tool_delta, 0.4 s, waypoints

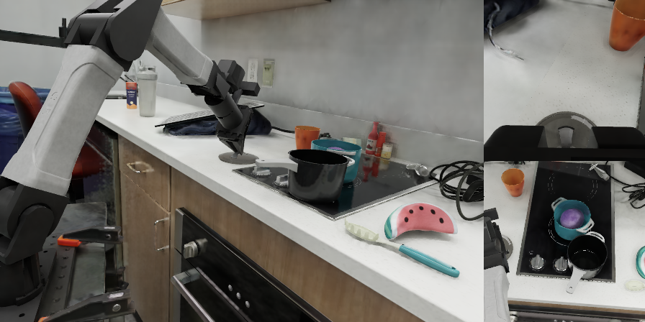R 5 216 846, 39 62 68, 87 0 -49, 10. Camera 234, 2 28 96, 100 -7 0

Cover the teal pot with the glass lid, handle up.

R592559436490518507490
